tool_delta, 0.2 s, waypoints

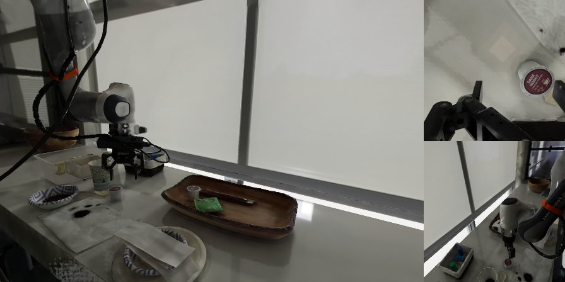R -322 318 736, -3 100 -1, -98 -3 -20, 82. Camera 407, 1 21 98, 100 -3 0

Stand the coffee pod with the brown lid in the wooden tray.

R493516503503500502501
